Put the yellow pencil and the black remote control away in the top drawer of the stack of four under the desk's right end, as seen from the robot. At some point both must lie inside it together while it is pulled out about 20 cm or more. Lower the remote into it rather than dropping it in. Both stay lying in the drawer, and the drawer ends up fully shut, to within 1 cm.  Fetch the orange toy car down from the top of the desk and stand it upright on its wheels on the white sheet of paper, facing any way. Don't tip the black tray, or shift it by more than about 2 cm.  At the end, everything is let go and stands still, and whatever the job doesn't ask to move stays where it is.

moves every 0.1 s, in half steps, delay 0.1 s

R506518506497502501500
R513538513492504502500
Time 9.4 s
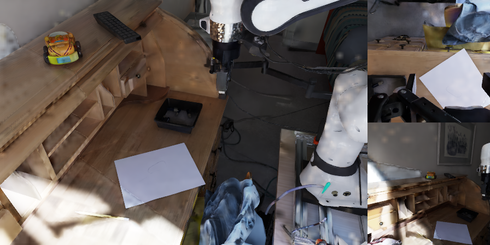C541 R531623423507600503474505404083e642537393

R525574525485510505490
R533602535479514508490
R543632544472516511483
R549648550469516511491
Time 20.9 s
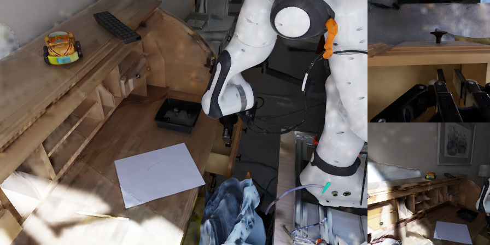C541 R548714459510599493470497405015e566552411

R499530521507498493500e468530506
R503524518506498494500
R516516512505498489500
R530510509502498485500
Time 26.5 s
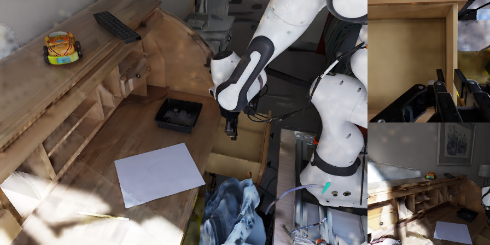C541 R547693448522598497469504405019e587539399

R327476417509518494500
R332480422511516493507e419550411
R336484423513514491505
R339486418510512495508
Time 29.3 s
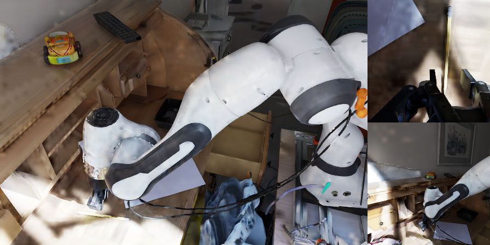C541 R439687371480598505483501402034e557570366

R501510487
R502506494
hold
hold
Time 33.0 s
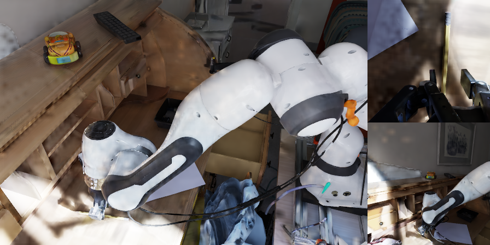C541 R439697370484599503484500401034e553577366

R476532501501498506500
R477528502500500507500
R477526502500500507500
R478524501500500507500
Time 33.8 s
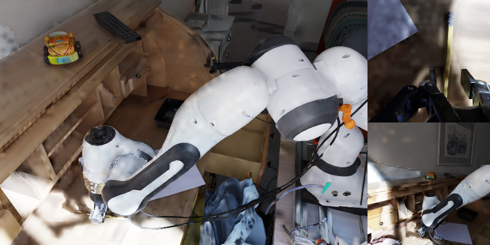C541 R438701370484599503484501401034e552579365

R481524500
R481524500
R481524500
R480524502
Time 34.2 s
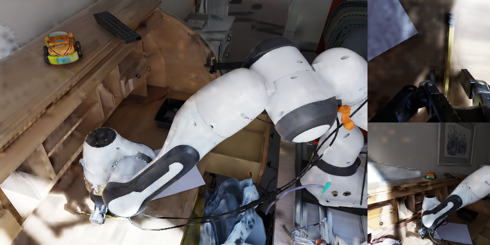C541 R438702370483599503484501401034e552580365

R480524502
R480524502
R482528503
R482530503
R500500500500500500500
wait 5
R500500500500500500466
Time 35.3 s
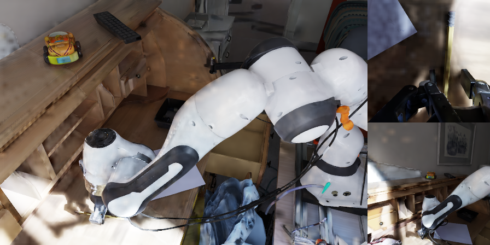C541 R438703370483599503484500401034e551581365

R500500500500500500466
R500502500500500500469
R502502501500500500479
R502504501500500500489
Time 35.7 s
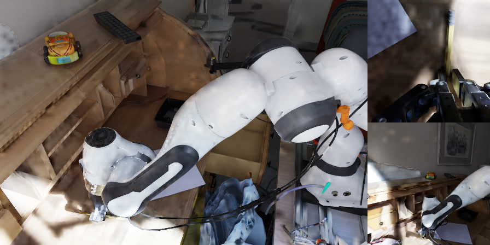C541 R438702370483598503485500401009e551580366

R502504501500500500493
R502504501500500500493
R502504501500500500493
hold
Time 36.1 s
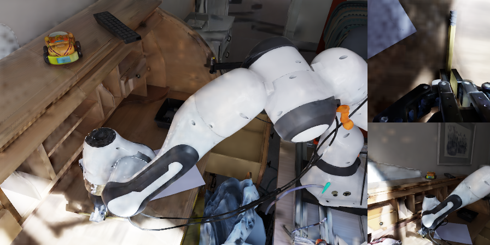C541 R438702370483599503485500401007e551580366

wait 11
R504480500
R510458499
R519420503500504500493
R531386508500508500493
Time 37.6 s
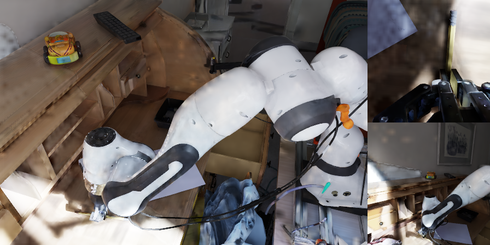C541 R438701370483599503485500401007e552579366

R551372525499522497493
R569372541500534493493
R593390566499550490493
R606406583499560490493
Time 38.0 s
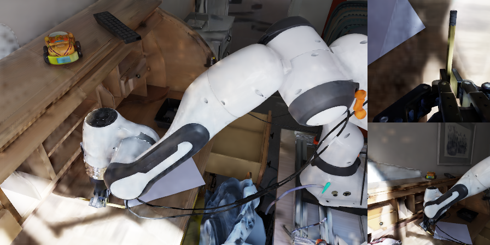C541 R442686373484599505476501403007e558569367

R620418599497570489493
R625424605497578489493e579408536
R634430606497580486493e581410544
R640434605497582486493
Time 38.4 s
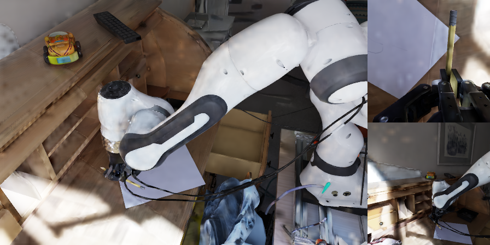C541 R456677390492599511445504417007e567558369

R651448602495582485493
R660460598495580485493
R667484591495574482493
R670500583496570481493
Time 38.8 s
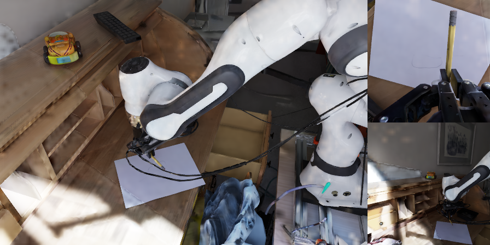C541 R477672408505599513418511444007e576549375

R668518575496564481493
R664528570496560481493e544462561
R660534568496558481493e534470559
R656536568496556481493
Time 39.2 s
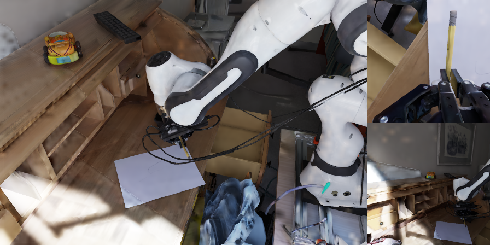C541 R503677423520597510407522472007e581544381

R652536570496556481493
R648536572497558479493
R643536581499556483493
R637538586501554484493e478506531
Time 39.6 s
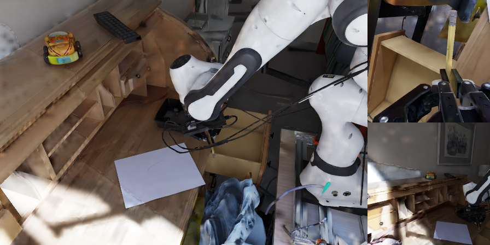C541 R529685434534594502406534496007e582542386

R626540603508548491493
R614544619514542497493
R595548638522530507493
R583550649526520512493
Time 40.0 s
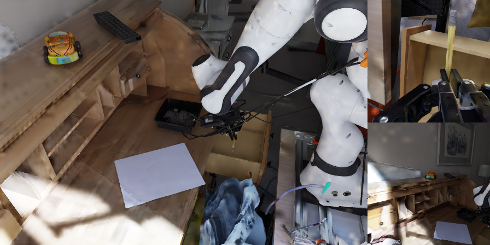C541 R552692448541591496410541517007e579543392

R567546646526510514493
R556542637528506513493
R543546612524504510493
R536552593521502511493
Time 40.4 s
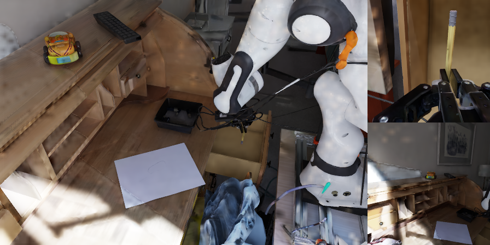C541 R564700466535593503409534525007e571547398

R528568568516502508493
R527580548511502505493
R524586534511502502493
R521588530509502501493
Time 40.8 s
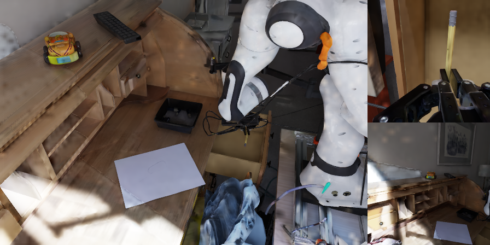C541 R570711472532594507408529527007e564554406

R516584531507502500493
R513582532507502500493
R512578534506502502493
R514578535506504502493
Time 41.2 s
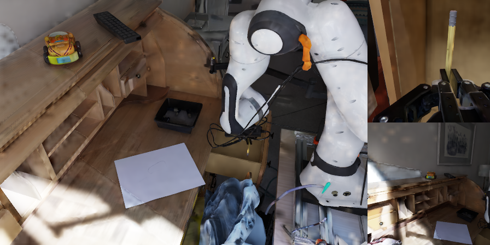C541 R574723471532594508408529527007e557562415

R514572535506504502493
R514566535507504500493
R509556534507502500493
R508546533507502500493
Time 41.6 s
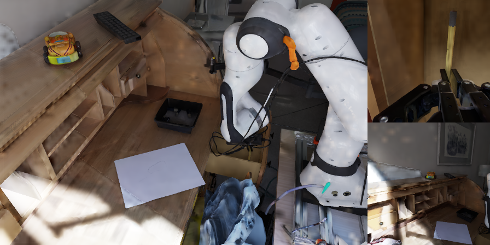C541 R576733470532594507408529527007e553570423

R508540533509502501493
R509536531508504503493
R508526533506504502521
R506516535507504500521
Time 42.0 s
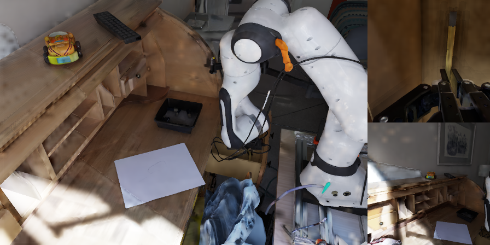C541 R577739470532594508408529527007e551575427

R504508535507502500521
R500504533507502500511
R501502532507502500500
R503502533507502500500
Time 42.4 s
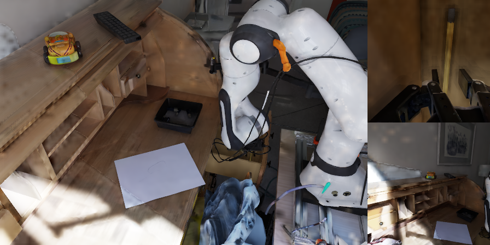C541 R577740470532594508408529527028e551577429

R504502528506502499500
R505502522
R505500515
R503500507
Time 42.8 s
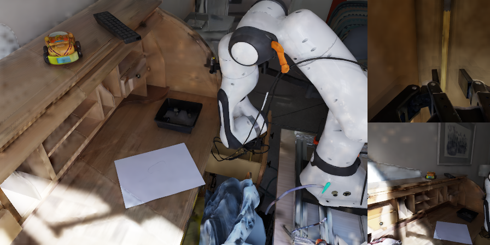C541 R577740474532594510408528529028e550578429

hold
R499498494
R499496494
R499496494
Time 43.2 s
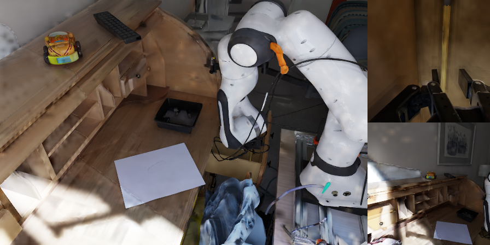C541 R578741475532594511408528529028e550579429

R500498496
R503498495
R505498496
R505498496
R503498495
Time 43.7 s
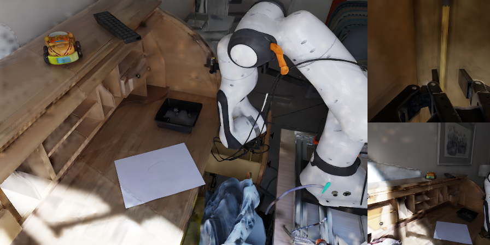C541 R577740475532594511408528528028e550579428

R500498496
R500498496
hold
hold
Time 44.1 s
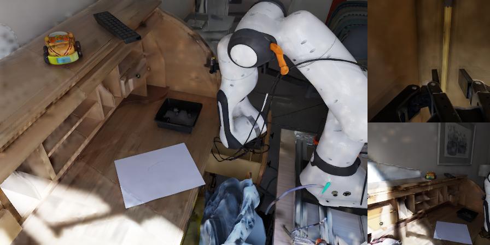C541 R578740474533594510409529529028e550578428

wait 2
R490476501
R485456502
R476430504
R469412500
R466398498
